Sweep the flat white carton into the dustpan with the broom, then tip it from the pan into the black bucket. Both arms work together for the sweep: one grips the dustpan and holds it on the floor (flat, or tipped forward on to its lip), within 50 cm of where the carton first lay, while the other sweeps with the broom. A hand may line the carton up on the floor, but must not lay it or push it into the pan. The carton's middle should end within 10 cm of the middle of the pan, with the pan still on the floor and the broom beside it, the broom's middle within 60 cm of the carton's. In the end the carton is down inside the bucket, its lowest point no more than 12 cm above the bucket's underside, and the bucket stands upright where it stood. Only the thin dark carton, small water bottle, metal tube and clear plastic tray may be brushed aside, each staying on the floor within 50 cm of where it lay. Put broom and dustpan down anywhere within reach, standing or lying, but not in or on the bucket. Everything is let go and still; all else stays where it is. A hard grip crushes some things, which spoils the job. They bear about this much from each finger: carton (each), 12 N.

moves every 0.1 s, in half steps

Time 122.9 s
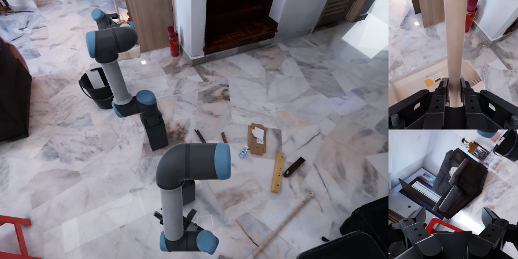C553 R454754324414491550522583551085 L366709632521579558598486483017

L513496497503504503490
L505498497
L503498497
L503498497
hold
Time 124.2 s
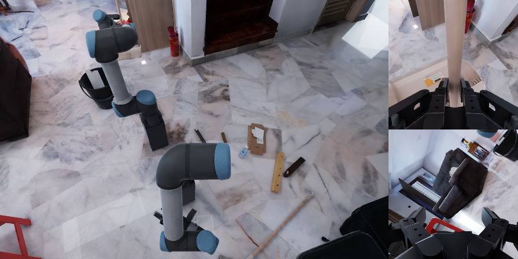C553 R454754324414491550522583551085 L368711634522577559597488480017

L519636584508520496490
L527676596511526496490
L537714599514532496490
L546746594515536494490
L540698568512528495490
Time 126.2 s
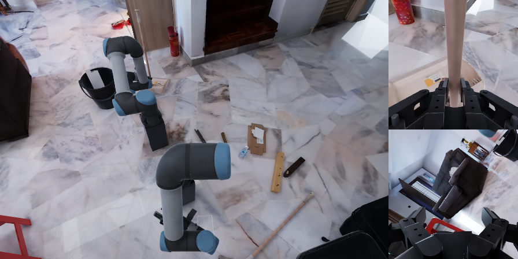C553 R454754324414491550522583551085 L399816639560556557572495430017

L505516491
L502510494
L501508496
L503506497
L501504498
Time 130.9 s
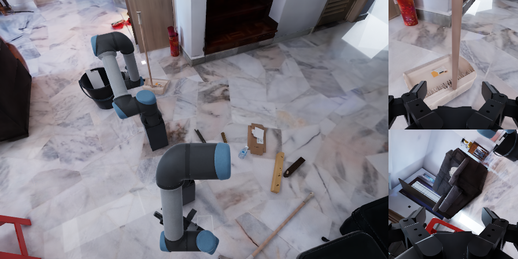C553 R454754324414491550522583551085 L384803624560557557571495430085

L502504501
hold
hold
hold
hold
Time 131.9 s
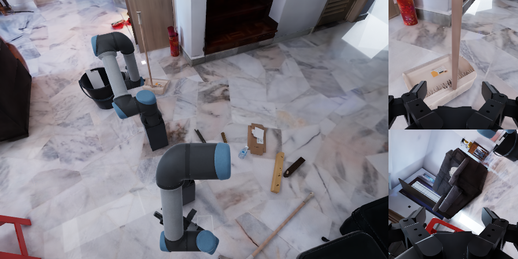C553 R454754324414491550522583551085 L384803624560557556571494430085

hold
hold
hold
hold
hold
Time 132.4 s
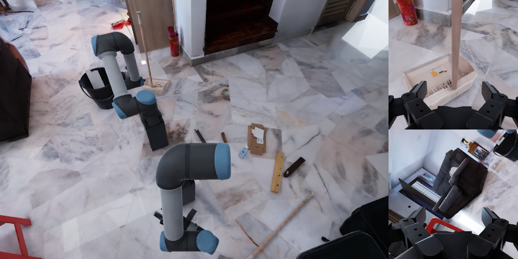C553 R454754324414491550522583551085 L384804624560557556571494430085

done
